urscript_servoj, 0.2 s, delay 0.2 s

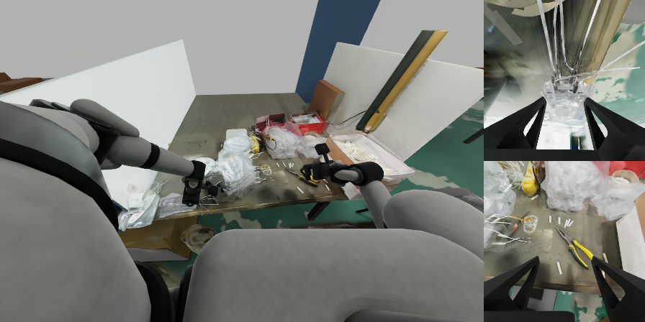R joints 21 37 17 -144 40 69 1, 477 -253 146, 68 15 -72, 21 -98 0, 89. L joints -73 38 -113 -85 26 45 -28, 384 311 44, -4 33 -94, -99 -11 1, 62. Torso joints 680. Base. Camera 66 62 629, 70 1 -72, 0 -100 -1
servoj([0.3627, 0.6542, 0.3047, -2.5084, 0.6902, 1.2037, 0.0117]) # right
rq_move(2) # right
servoj([-1.2738, 0.6605, -1.9769, -1.4891, 0.4574, 0.7825, -0.4969]) # left
rq_move(79) # left
set_torso([0.680])
set_base([0.000, 0.000, 0.0000])

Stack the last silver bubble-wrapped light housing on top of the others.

servoj([-1.2736, 0.6590, -1.9765, -1.4889, 0.4564, 0.7868, -0.4969]) # left
rq_move(27) # left
